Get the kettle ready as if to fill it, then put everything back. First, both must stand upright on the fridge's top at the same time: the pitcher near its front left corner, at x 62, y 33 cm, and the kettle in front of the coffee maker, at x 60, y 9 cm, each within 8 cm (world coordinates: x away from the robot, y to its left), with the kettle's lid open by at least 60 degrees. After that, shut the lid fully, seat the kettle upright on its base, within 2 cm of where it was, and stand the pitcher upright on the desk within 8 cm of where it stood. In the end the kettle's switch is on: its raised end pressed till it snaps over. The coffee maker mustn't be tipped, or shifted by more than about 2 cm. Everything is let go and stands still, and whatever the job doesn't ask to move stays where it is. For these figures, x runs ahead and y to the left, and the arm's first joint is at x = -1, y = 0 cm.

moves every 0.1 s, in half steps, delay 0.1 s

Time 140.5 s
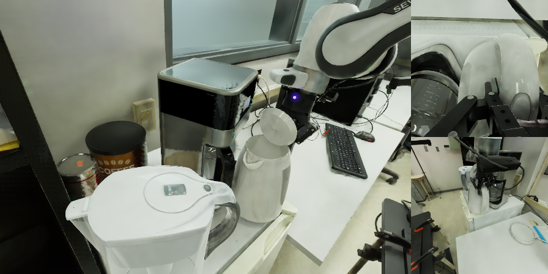C533 R558588374489599490570500428034e641466309

R510470496
R507472499
R504474500
R502474501
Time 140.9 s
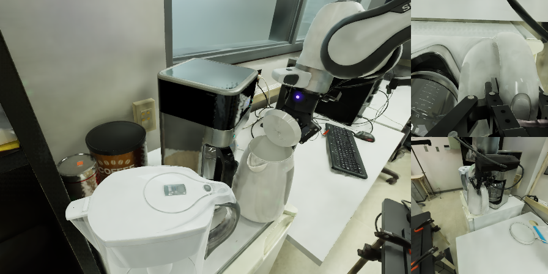C533 R559588373490599490570500428033e643465309

R502474501
R502474501
R500476500
R497478501
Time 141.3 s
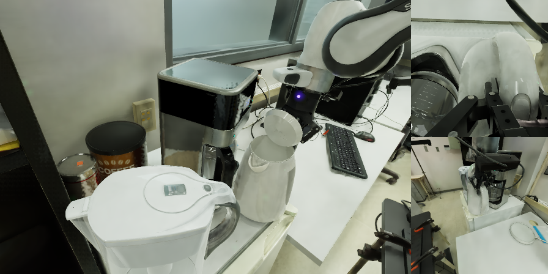C533 R560587373490599490570500429033e644465309

R496484500
R495490502
R495498502
R497502503
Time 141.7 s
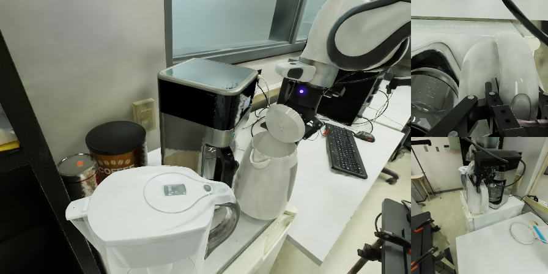C533 R560584373489599490570500428033e646464308

R497504503
R497504503
R519492501499512504490
R539480499497524507490
R556474494496538511490
R567470488496546511490
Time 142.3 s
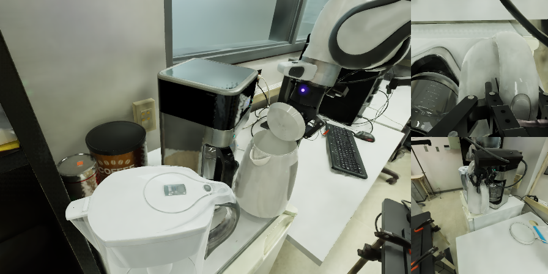C533 R562583374488599489565500424033e648464308

R565472483499550513490
R559476483502552512490
R549482481505552509490
R543488483506552507490
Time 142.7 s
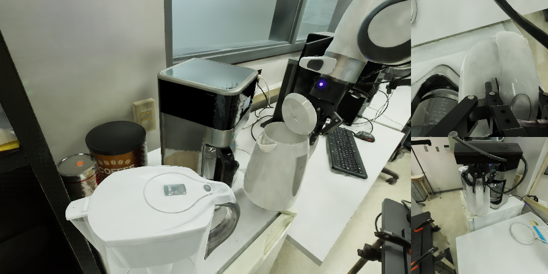C533 R572580373483598490543498410033e658462305

R536490484506552507490
R532492489506554507490
R528490494509554506490
R526490500509554506490
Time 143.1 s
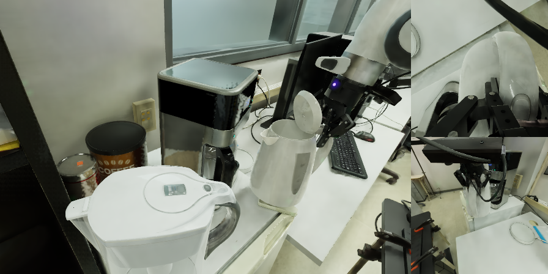C533 R578579372481598495516498401033e667461301

R523490503509552506490
R520490504508552507490
R517492507509552506490
R515492510509554506490
